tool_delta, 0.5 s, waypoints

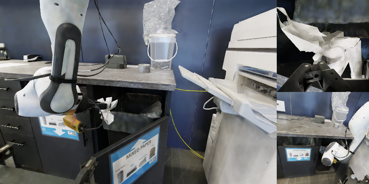R -162 282 638, 63 31 71, -77 12 63, 52. Camera 162, 1 31 95, 100 -2 0

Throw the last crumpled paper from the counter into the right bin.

R473538578493480485460
